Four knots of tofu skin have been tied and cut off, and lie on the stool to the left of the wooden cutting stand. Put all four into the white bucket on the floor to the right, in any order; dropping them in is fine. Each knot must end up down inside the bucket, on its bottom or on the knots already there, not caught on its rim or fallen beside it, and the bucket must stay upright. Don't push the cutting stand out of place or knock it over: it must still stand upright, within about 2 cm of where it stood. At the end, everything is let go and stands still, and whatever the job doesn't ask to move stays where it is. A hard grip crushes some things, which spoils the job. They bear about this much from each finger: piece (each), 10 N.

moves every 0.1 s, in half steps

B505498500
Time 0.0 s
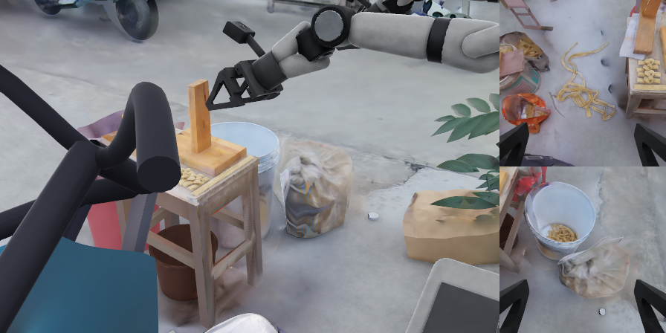C530 R567603587444567548547478585089e662549520 L490597467427563527551524583089e598548417

R501502497 L499496503 B509496500
R501502497 L499496503 B514494500
L498496504 B517493500
L499496503 B518492500
L498496501 B518492500
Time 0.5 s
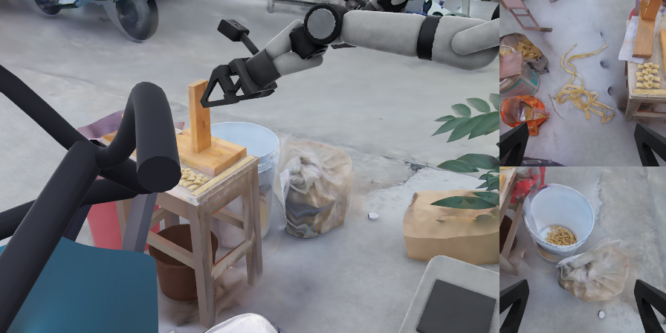C530 R564603591444567548547478585089e659549523 L487597471427563527551524583090e596548420

L498496501 B517492500
B517492500
B517492500
B517492500
B517492500
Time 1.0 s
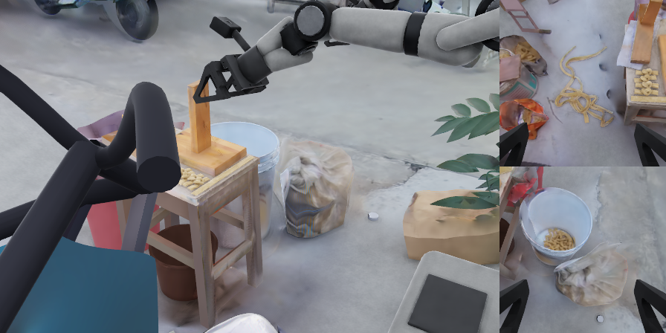C530 R560603596444567548547478585089e656549528 L484597475427563527551524583090e592548425

B517492500
B517491500
B518491500
B518491500
B518492500
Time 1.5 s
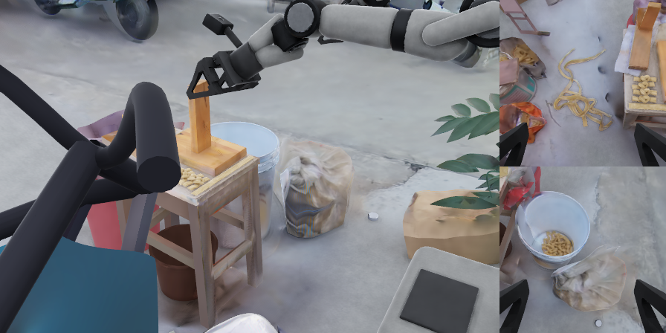C530 R557603601444567548547478585089e652549533 L480597480427563527551524583090e588548430

B518492500
B517492500
B517492500
B517492500
B517492500
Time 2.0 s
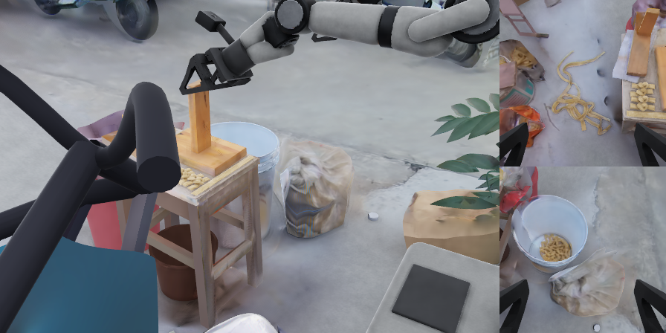C530 R553603606444567548547478585089e648549538 L476597485427563527551524583090e585548435

B517492500
B518492500
B518492500
B518492500
B518491500
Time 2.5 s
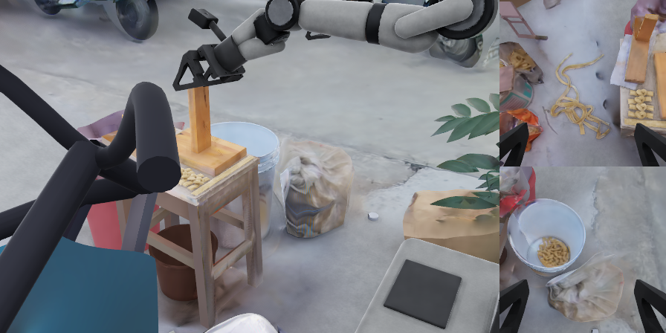C530 R550603611444567548547478585089e645549542 L473597490427563527551524583090e581548440

B517491500
B517491500
B517492500
B517492500
B517492500
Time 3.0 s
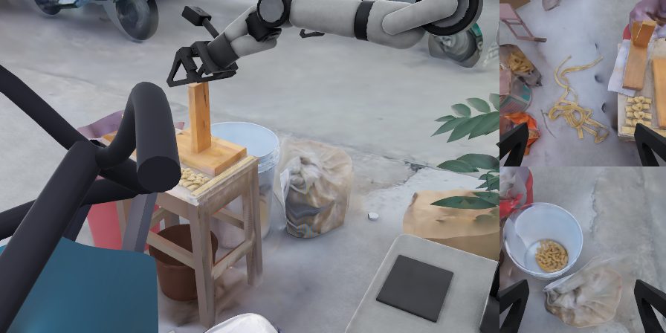C530 R546603616444567548547478585089e641549548 L469597495427563527551524583090e577548445

B517492500
B518492500
B518492500
B518492500
B518492500
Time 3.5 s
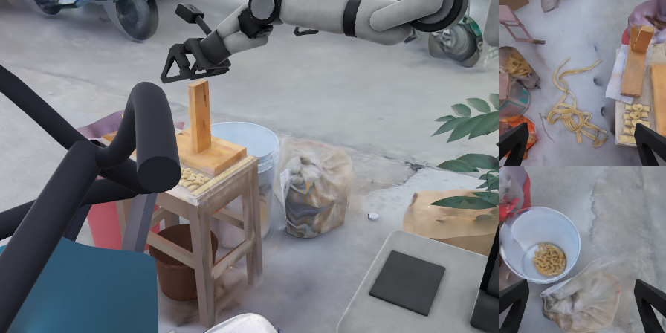C530 R542603621444567548547478585089e637549552 L465597500427563527551524583090e574548450

B517492500
B517492500
B517491500
B517491500
B517491500
